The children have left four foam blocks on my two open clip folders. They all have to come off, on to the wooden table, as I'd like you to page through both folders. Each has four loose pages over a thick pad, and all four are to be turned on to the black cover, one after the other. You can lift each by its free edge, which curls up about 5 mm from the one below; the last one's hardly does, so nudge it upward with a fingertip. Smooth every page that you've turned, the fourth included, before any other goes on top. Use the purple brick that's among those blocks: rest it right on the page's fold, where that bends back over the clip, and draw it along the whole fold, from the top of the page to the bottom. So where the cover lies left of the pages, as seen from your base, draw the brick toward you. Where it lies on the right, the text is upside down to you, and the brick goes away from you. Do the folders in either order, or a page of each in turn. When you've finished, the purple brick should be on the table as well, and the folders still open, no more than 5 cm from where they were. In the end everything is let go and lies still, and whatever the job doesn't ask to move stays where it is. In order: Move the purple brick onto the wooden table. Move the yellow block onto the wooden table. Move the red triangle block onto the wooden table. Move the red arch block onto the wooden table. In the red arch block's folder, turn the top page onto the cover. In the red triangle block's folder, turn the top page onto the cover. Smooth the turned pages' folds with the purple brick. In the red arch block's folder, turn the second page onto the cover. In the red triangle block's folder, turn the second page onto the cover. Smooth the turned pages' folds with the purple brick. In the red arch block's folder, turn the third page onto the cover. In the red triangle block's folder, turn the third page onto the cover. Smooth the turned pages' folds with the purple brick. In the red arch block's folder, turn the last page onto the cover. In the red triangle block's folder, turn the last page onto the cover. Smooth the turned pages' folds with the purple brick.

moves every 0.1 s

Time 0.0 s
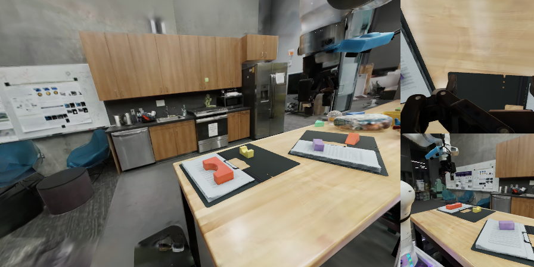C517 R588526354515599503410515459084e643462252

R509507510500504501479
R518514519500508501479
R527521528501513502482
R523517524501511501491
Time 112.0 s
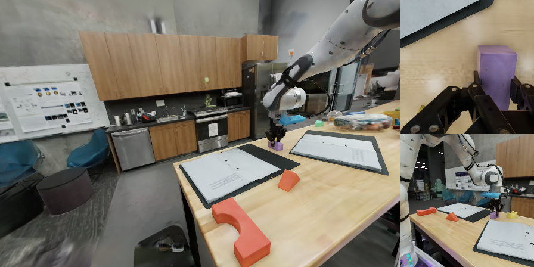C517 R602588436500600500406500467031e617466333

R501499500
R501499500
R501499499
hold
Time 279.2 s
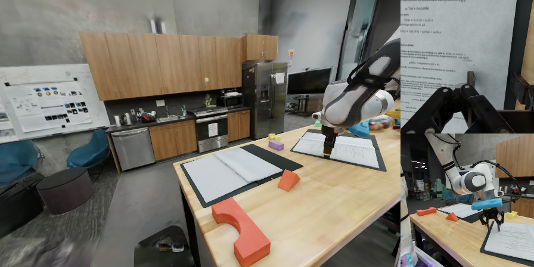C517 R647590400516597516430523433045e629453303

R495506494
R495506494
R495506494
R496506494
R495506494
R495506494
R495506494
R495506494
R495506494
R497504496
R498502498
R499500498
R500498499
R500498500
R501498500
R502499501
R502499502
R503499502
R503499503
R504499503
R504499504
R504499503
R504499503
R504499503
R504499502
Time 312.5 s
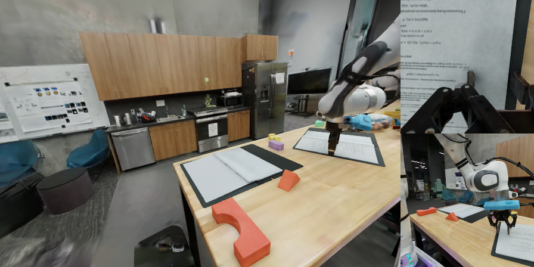C517 R657590406510599508428513432045e629455311

R501502499
R500501498
R499500498
R498499499
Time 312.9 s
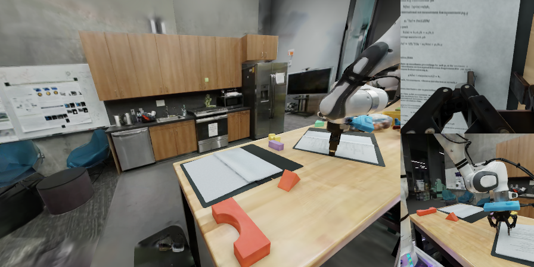C517 R658590406510599510429514431045e629455311

R498499499
R498499499
R498499499
R498499499
R498499499
R498499499
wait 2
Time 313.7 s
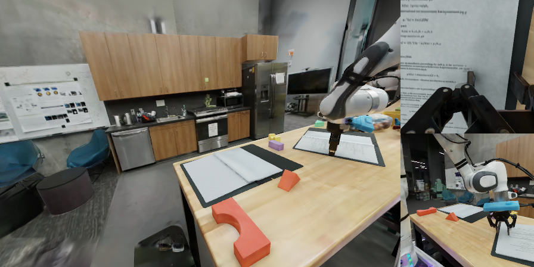C517 R657590406510599510429514431045e629455310

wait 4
R501500501
R501501501
R502501501
R502501502
R502501502
R502501502
R502501502
R502501502
R501501502
R501501502
R501501502
R501501502
R501501502
R501501502
R501502502
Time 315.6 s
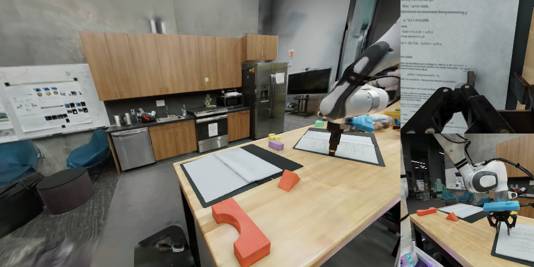C517 R657590406510599511429514431045e629455310

R501502501
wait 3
R501501500
R501501501
R502500501
R502500502
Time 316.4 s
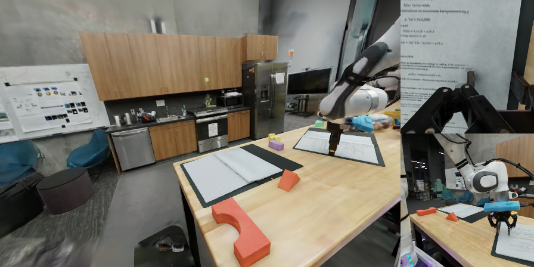C517 R657590406510599510429514431045e629455311

R502500501
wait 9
R502500501
R503500502
R504496502
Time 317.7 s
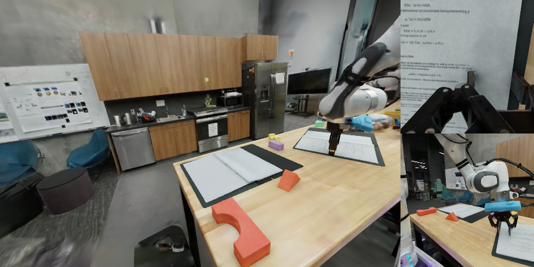C517 R658590407510599510429514431045e629455311

R504492502
R503483503
R503474503
R504462504
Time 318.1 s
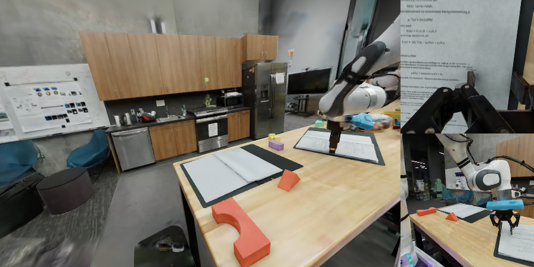C517 R660588408510599509429514431045e630455311

R505453505
R508447506
R510444507
R512446507
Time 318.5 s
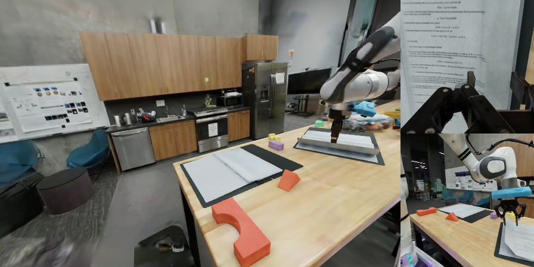C517 R663575412510599510428515432045e630454306

R512449509
R515452512
R516455515
R519460518
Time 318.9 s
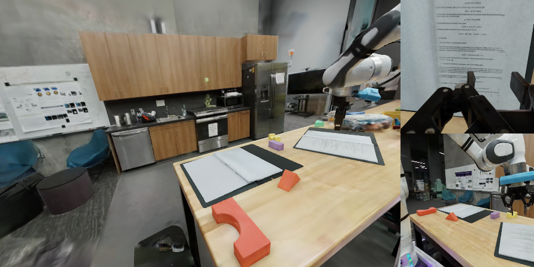C517 R669561417511599511429515432045e631453305

R521464520
R520475520
R516485518
R512493515
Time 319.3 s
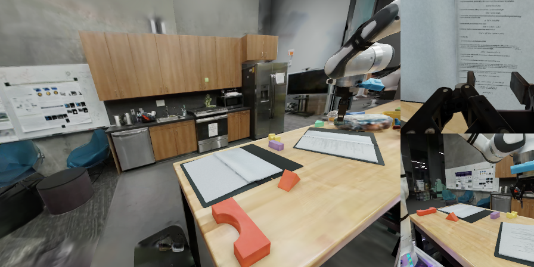C517 R676553423510599511429515432045e631454308

R507497511
R505498509
R503498507
R503498506
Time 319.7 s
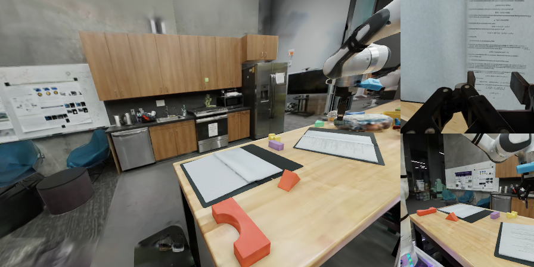C517 R679553426511599511429515431045e631456312

R503498505
R503499504
R503500504
R501500502
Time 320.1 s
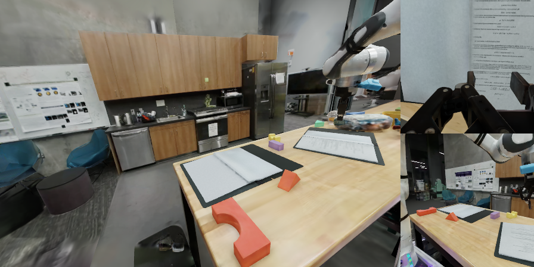C517 R681554428511599511429515431045e632456314

hold
R497498499
R496497498
R496496498
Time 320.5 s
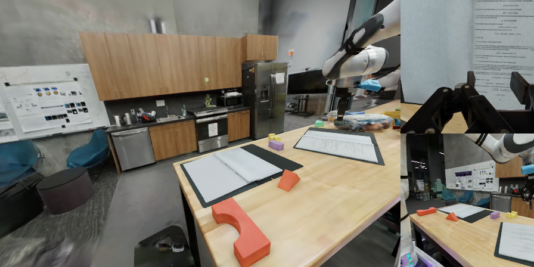C517 R681554429511599510429515431045e632457315

R496496498
R496497498
R496497498
R496498498
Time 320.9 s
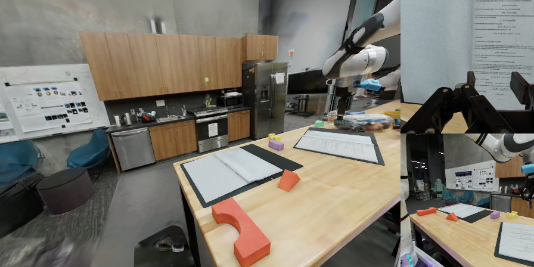C517 R681554428510599510429514431045e632457315

R497498498
R497499498
R498499498
R499500498
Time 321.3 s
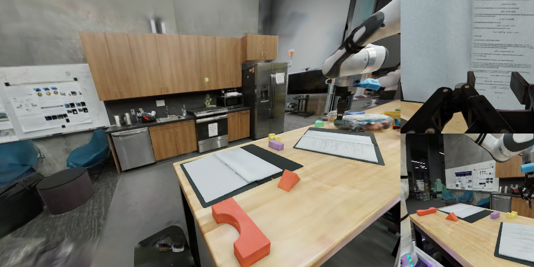C517 R681553428510599510429514431045e632457315

R499501498
R500502498
R500502498
hold
hold
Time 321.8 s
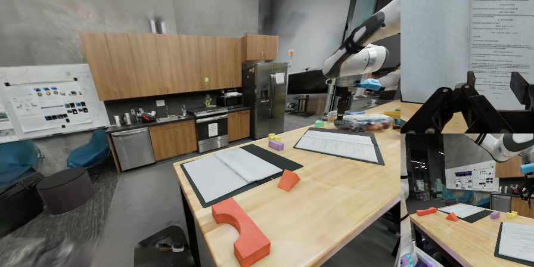C517 R680553428510599510429514431045e632456314

hold
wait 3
R492510493503501497500
R484519486505501495500
R482521483506501494500
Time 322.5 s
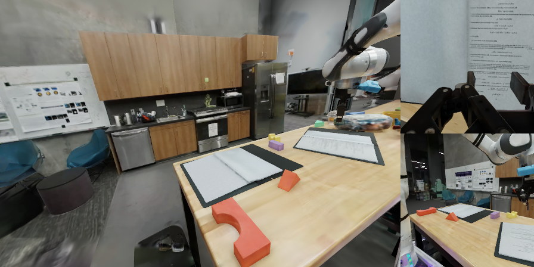C517 R678556426512599512429517432045e631456312

R477524478507501493500
R475524475508501492500
R478519477507500493500
R476520475508500493500
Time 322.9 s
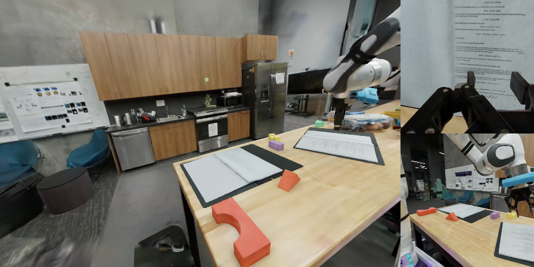C517 R672564420519597517430526433045e631454306

R476521475509500493500
R479518479508501494500
R477521477508501494500
R478521477508501493500
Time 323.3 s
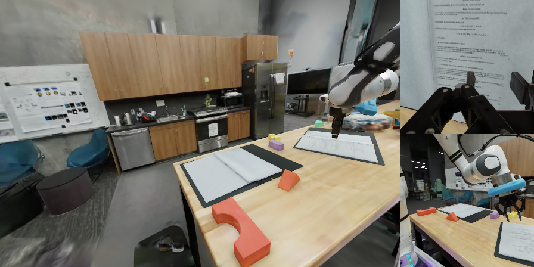C517 R665571414525594524432535435045e630453300

R483518480508501493500
R485520482507501494500
R488519485506501495500
R491518488506501496500
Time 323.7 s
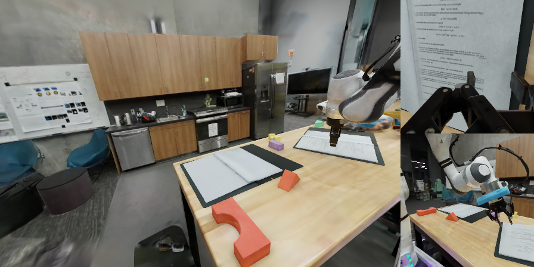C517 R659578408531591529435542437045e630452298

R495518494504501498500
R499516498503500499500
R503515502
R504515505
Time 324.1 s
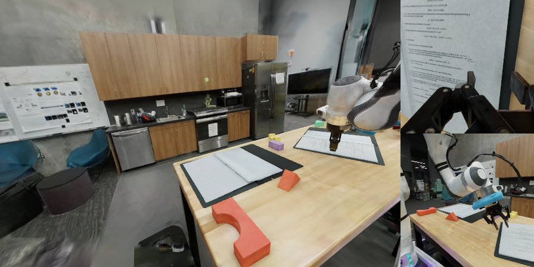C517 R657583405532589531436545438045e629452299

R504515506
R503511506
R504510507
R504508509
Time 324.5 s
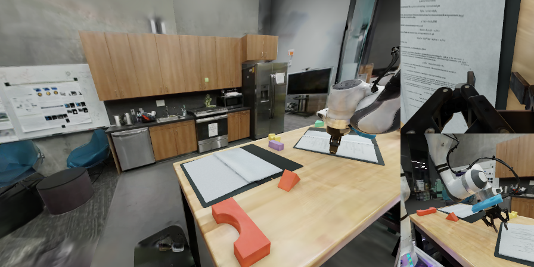C517 R657586404532590531435544438045e630453302

R505507509
R506507510
R506506511
R507505511
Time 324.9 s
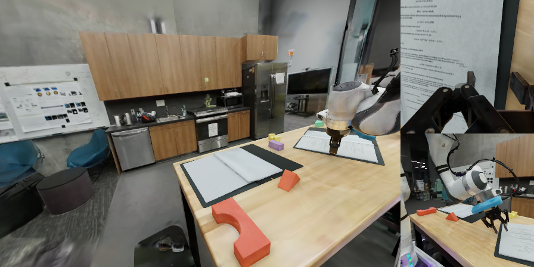C517 R657587404532590531435544438045e630453303

R506504512
R506503511
R506502511
R506502511
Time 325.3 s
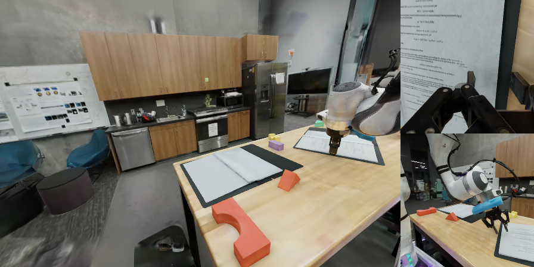C517 R657587405532590531435544438045e630453304

R506502510
R505503509
R503503506
R501502503
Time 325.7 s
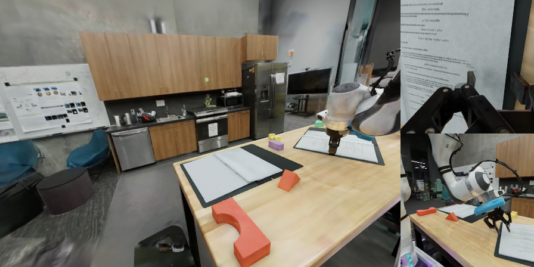C517 R659588407532589532436545438045e630454306

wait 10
R500500500
R501500500
R502500501
R502500502
R503500502
R504500503
R504500503
R503500503
R503501503
R503501503
R503501503
R502501503
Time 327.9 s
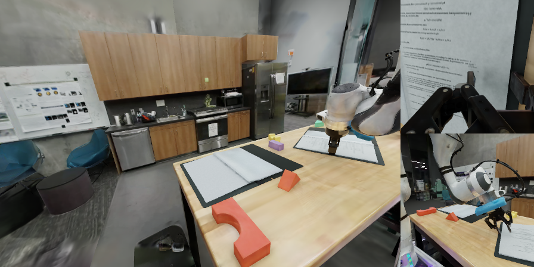C517 R659588408532589532435545439045e631454307

R501501502
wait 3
R501500501
R502499502
R503496503
R504493503
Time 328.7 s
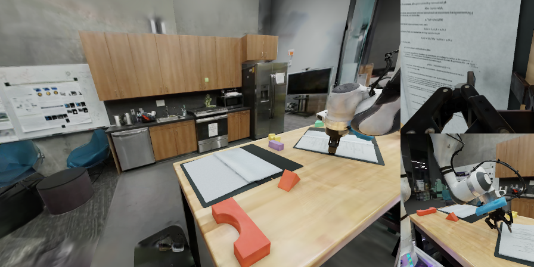C517 R660588408532589532435545439045e631454308

R505490504
R506486505
R506484506
R507482505
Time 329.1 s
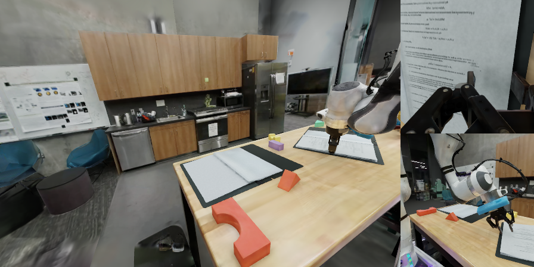C517 R660587410531590532435544438045e631454307

R507481505
R508480504
R509480505
R510481504
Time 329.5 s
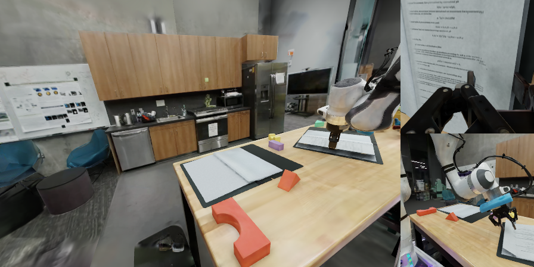C517 R663583412531589533435545439045e631454307

R509485503
R507488501
R505491500498501498500
R504493500498501498500
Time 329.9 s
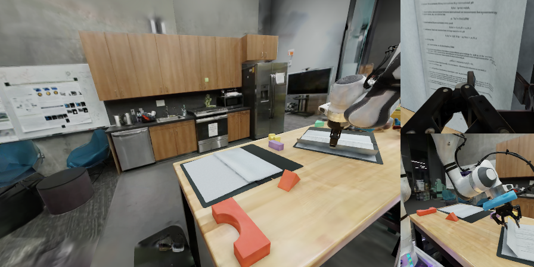C517 R665581415531589534435546439045e631454307

R504495500497501498500
R505496500497500499500
R503497499497500499500
R502498498
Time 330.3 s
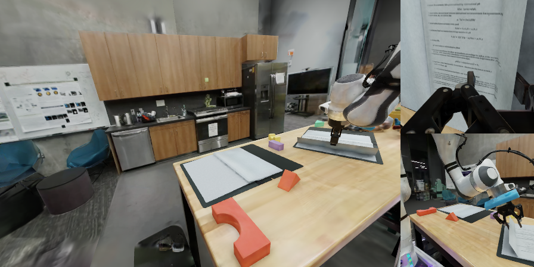C517 R667580415531589534435546439045e631454307

R499499497
R498499497
R498499497
R498499497
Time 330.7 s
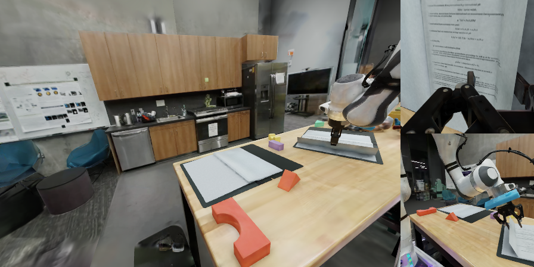C517 R667580415532589533435546439045e631454307

R498499497
R499498498
R500498498
R501498498
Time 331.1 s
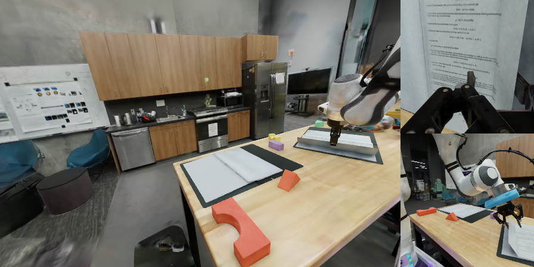C517 R666580415532589532436545438045e631454307

R501498498
R500498498
R500498498
R499498499
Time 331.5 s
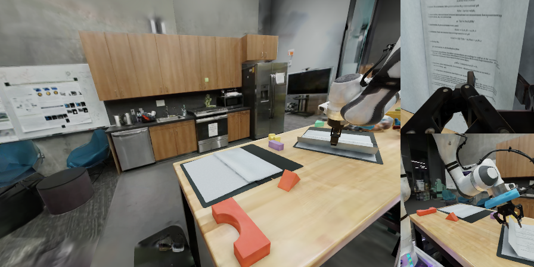C517 R667580415532589532436545438045e631454307

R499499498
R499500498
R499501498
R499501498
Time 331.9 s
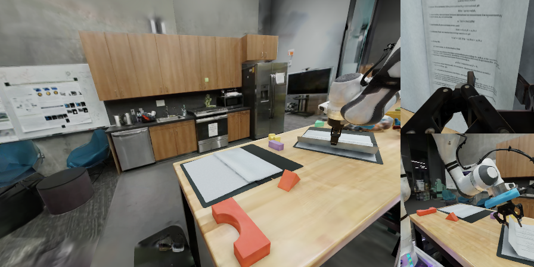C517 R667579415533589532436545438045e631454306

R499501498
hold
hold
hold
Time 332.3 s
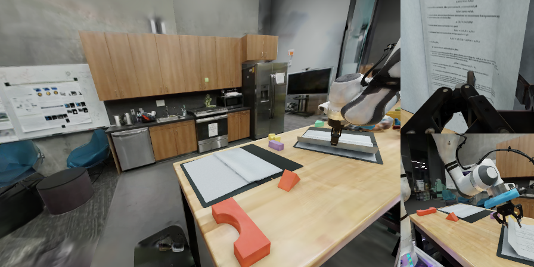C517 R667580415532589532436545438045e631454306

hold
hold
hold
R499500500500501500460
